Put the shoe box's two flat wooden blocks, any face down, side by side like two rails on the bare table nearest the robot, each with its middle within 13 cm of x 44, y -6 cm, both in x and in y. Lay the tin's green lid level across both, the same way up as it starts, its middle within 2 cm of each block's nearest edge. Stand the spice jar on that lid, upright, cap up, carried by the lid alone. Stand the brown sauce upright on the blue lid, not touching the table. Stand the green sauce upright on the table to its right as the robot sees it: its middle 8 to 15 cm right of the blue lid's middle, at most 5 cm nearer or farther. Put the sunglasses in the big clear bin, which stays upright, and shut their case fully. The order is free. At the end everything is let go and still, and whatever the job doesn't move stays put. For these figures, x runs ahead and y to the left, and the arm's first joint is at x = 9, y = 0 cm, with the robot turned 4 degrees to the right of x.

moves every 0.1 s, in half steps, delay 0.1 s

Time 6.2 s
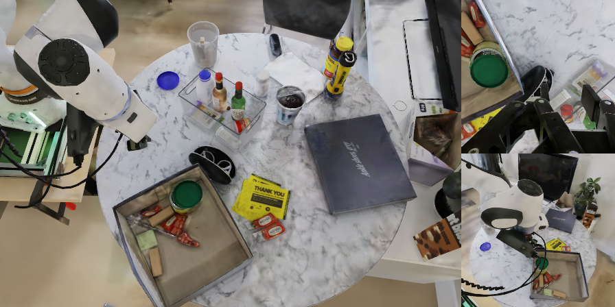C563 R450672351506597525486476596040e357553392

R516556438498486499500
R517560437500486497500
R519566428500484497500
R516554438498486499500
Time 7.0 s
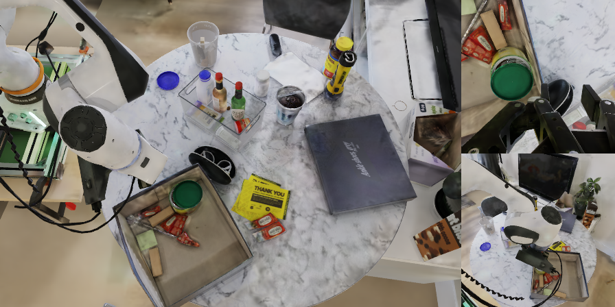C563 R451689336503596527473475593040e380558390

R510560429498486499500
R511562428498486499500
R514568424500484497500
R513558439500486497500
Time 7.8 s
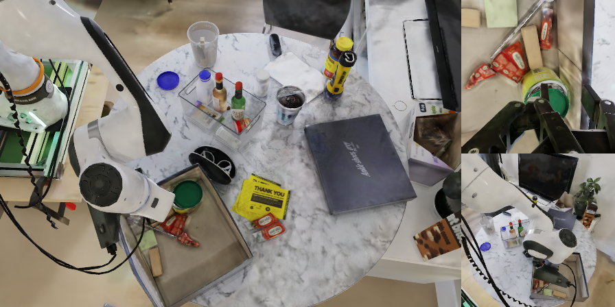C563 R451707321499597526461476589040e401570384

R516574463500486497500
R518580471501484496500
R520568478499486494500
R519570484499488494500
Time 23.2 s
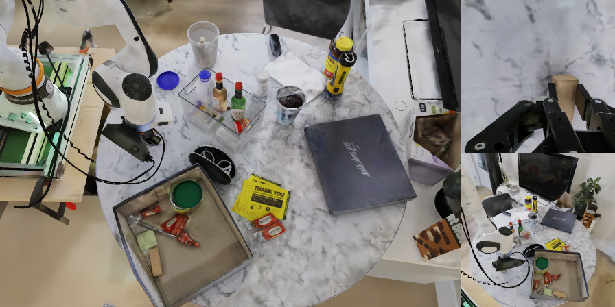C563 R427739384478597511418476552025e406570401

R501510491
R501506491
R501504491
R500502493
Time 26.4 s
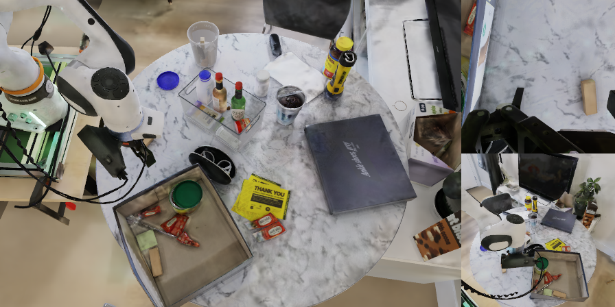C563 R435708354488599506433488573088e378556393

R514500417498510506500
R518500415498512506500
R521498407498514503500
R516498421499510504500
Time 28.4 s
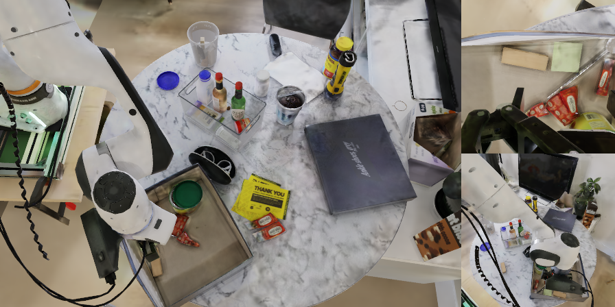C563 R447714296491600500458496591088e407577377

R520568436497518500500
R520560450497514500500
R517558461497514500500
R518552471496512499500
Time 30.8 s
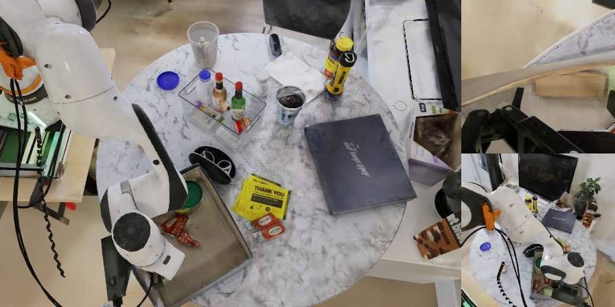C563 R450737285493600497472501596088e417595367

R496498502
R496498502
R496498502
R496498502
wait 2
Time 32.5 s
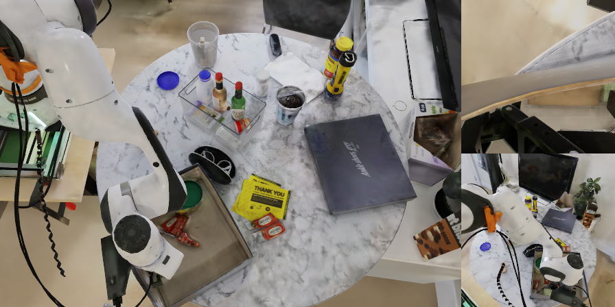C563 R448740287491600500472498596088e417597366

R503526492
R503526492
R506522492
R506518492
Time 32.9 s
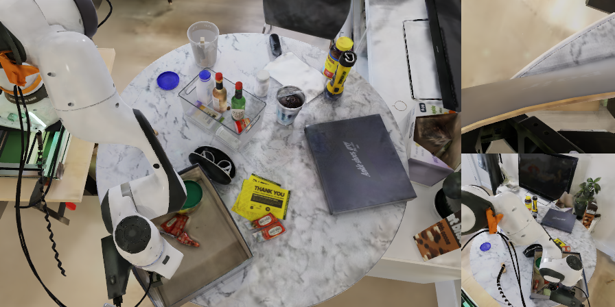C563 R447742287491600500472498596088e417597366

R507516490
R507514490
R507514490495500497460
R506512492497500498460
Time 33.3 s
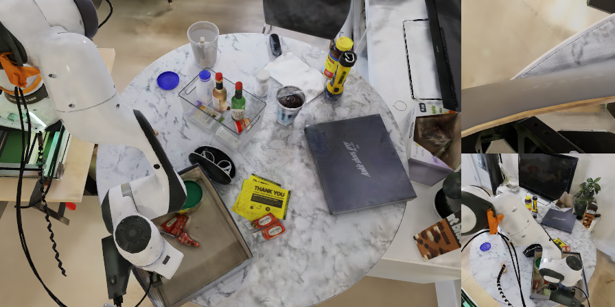C563 R448743287491600499472499596085e417598365

R503510495498500499460
R502504501500500500460
R500504503500500500460
R500504503500500500460
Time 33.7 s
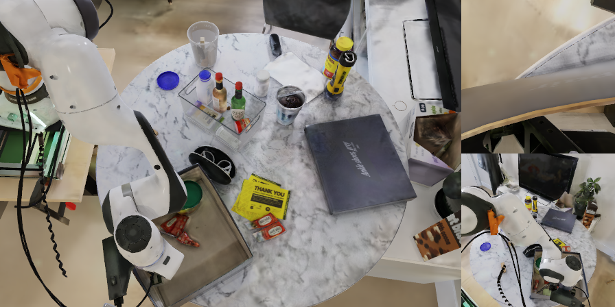C563 R448743286491600498472500596074e417598365

R501484506
R501466506
R503442507
R503418509
R501392513
R496378519
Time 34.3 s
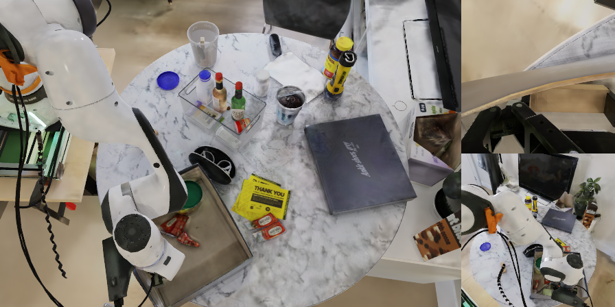C563 R451735284493600496471502596074e415594367

R492370526
R488370531
R484386533505502503490
R482404533504502505490
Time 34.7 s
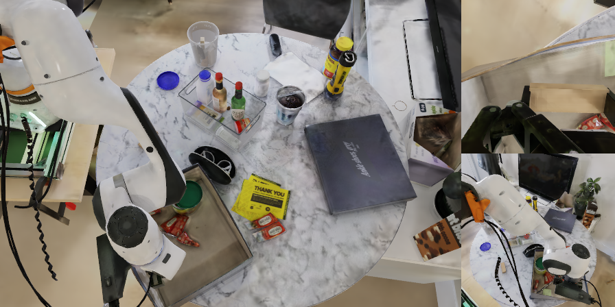C563 R453720283494600496471502596074e412587370

R477436533504502505490
R476462532504502505490
R477480530504502505490
R477488526504500505490
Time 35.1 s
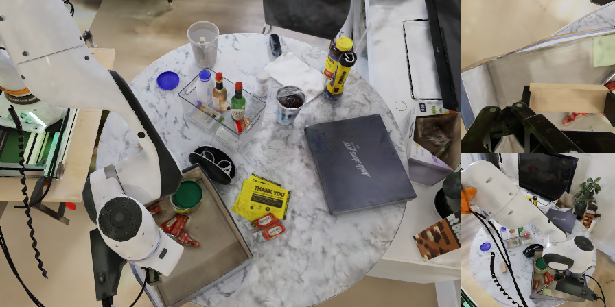C563 R453714285494600497471502596074e409582373

R478488524503500507490
R481488521
R486486520
R491488516
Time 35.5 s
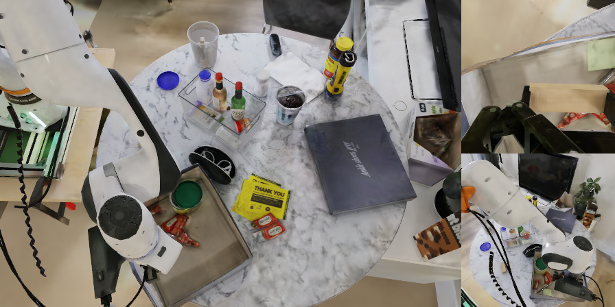C563 R451713286491600497471500596074e409581373

R494490508
R496496502
hold
R500502497
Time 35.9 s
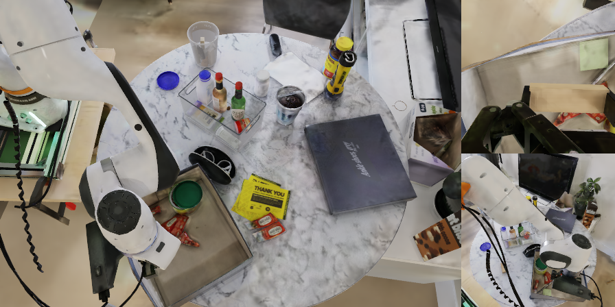C563 R450712288491600498471500596074e408579375

R502504497
R502504497
R502504497
R502504497
R502504497
R502504497
R502504497
R502504497
R502504497
R502504497
R502502497
R503502495
R505502496
R505500496
R505500496
R502500497
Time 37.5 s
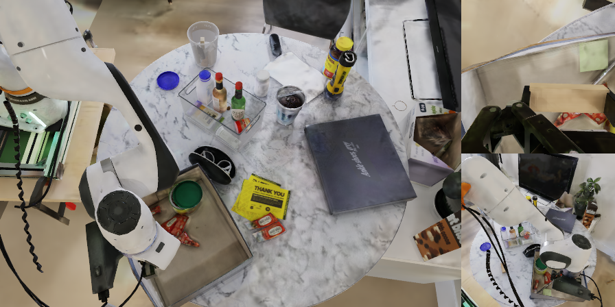C563 R450712288491600498471500596074e408580375

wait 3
R499478504501506498490
R499454512501512498490
R496450541501518498490
R490448574501522498490
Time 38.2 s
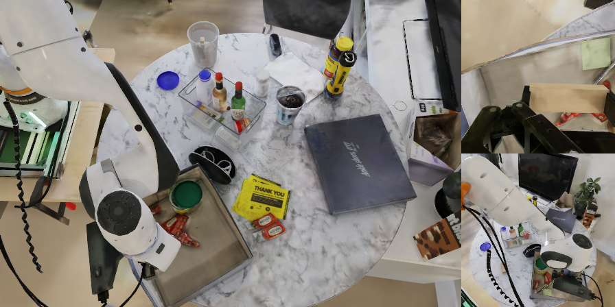C563 R451710287491600497475501597074e408578376

R483454598503522500490
R475470619502522501490
R471482626503520500490
R468490626503520500490
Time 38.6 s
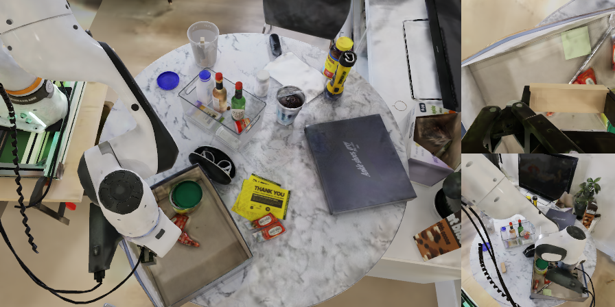C563 R451706301490600499486500599074e404573381

R470492599501516498490
R468494595500516497490
R470494596500518497490
R470494606500520497490
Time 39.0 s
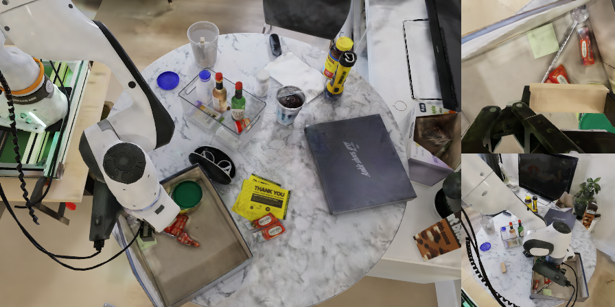C563 R450707311490600499493500600074e401569386

R474492589500514497490
R474492594500514497490
R471494597500516497490
R470496606501520498490
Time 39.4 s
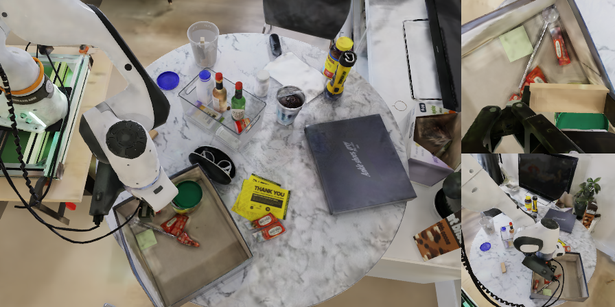C563 R449708323490599499500501600074e397565390

R473496588502516497490
R473496591502516497490
R471496594501516496490
R471498604501518496490
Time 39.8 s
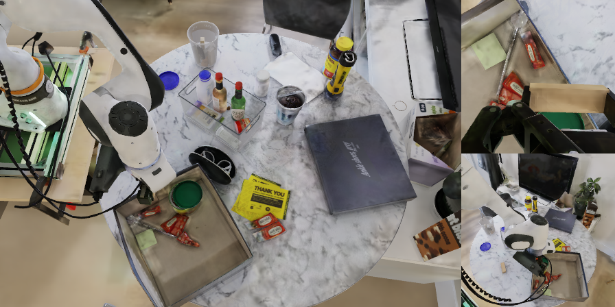C563 R447709334489599500508501600074e393562393

R474496589501514496490
R474498594502516497490
R473498595502518497490
R471500604502520497490
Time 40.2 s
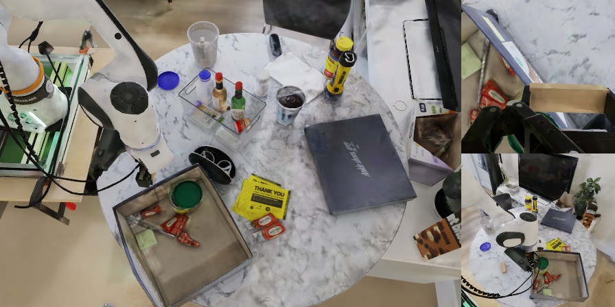C563 R446709346490599500516501599074e388560395

R474498587502516497490
R473500591503516495490
R473500595503516495490
R472502607503518495490
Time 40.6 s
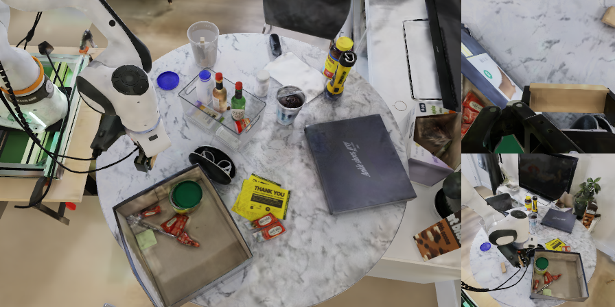C563 R445710357490600500523502597074e384558397

R474500589504514498490
R475510592504516498490
R475520592504520498490
R475526592502522497490
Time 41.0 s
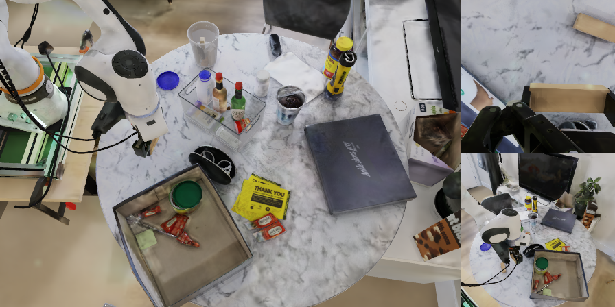C563 R443711369490600501530502595074e382557398

R475546585504522498490
R476560573504524498490
R479578548503524500490
R479594527499520502490
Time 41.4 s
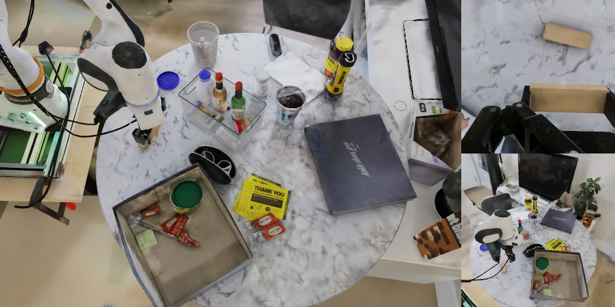C563 R442717381493600505541499591074e386559401

R480602508498518503490
R482598495498514503490
R489578488498510503490
R493566485499508502490
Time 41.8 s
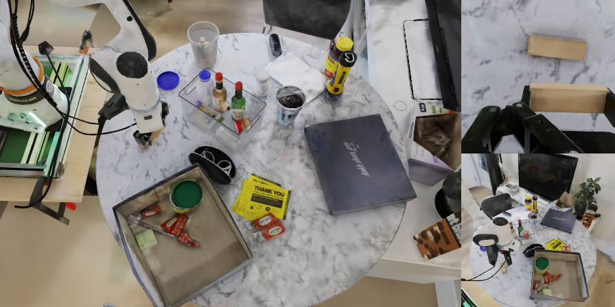C563 R441730383493600505549500587074e398565405

R495554487499508502490
R494546491500508500490
R493540493
R493532493
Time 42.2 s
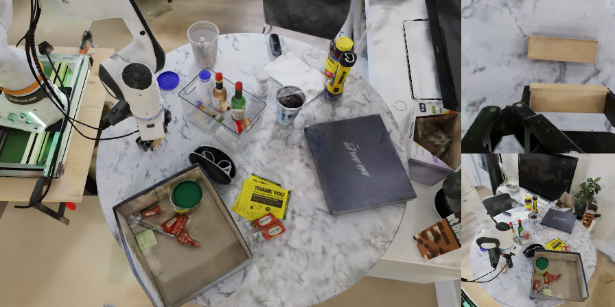C563 R441737383492600505553500585074e406570404

R491528492
R491524492
R490524493
R489524492
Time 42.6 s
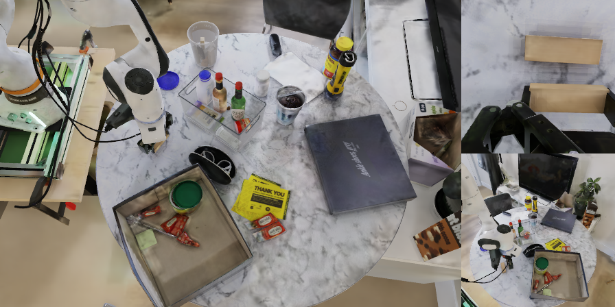C563 R441740383493600505553499585074e409573402

R489520492
R487514491
R487508491
R489504492
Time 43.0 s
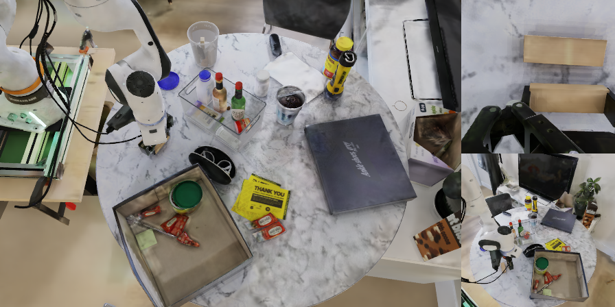C563 R441742383492600505553500585074e411575401

R489502492
R487502494
R487502494
R489502495
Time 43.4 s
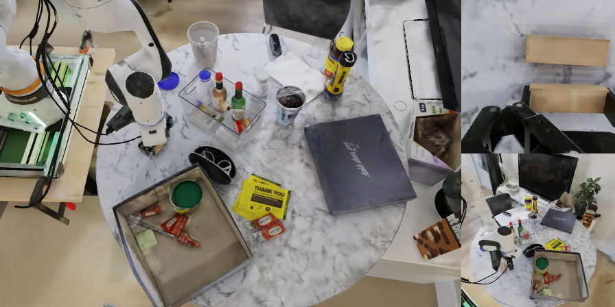C563 R441743382493600505553500585074e412575401

R491500499
R493498500
R494498501
R497496500
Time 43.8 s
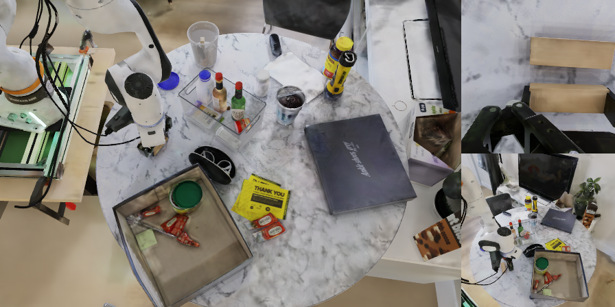C563 R440743382492600505553500585074e412575401

hold
hold
R500496503
hold
hold
R502496501
R502496501
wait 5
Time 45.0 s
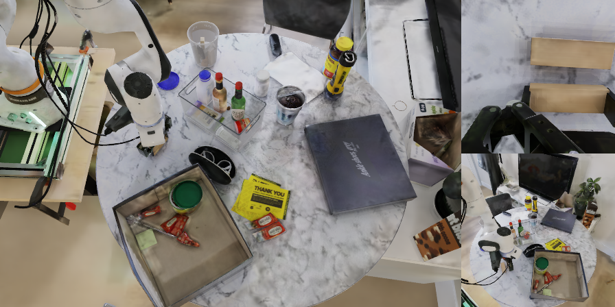C563 R440742382493600505553500585074e411575401

hold
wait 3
R498500499500502500514
R498500499500502500510
R498500499500502500510
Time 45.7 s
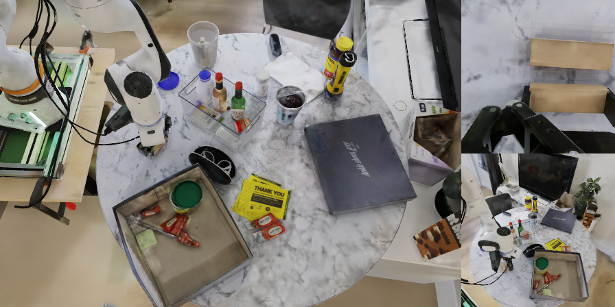C563 R440742382493600505553500585082e411575401

hold
R500478500
R500458500
R507424490500494500460
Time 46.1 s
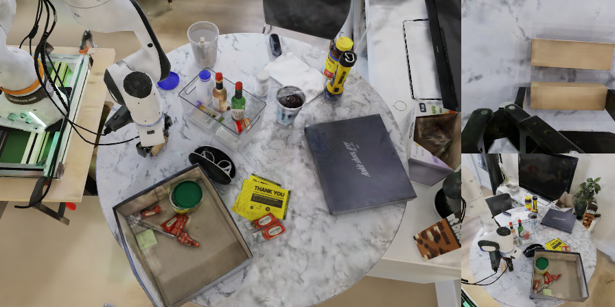C563 R440741381493600504553500585084e409573402

R510396485501486498460
R526388455501480498460
R539390430504476498460
R549398405504476498467
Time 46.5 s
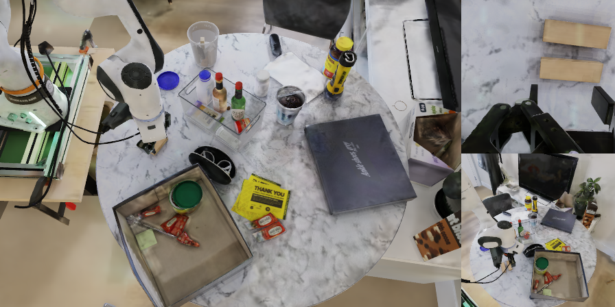C563 R445726373494600502544501590046e399565403

R556406388504474498477
R565412379501472498487
R570416375501470498500
R573418371498468499500
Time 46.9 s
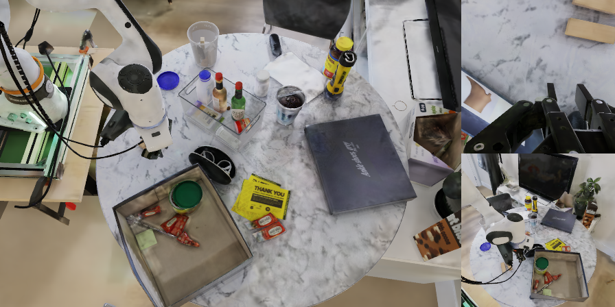C563 R452714360496600503535499593027e392561399

R573418368498468499500
R566432378497468500500
R559444387499470502500
R553458396498472503500
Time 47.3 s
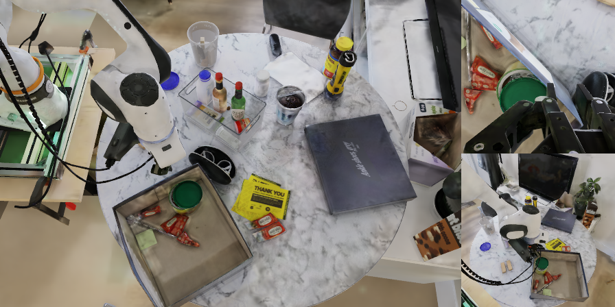C563 R462702344499600503523497597027e390561395

R540478418497478505500
R541502416495474504500
R545520414495468504500
R546528413495468504500
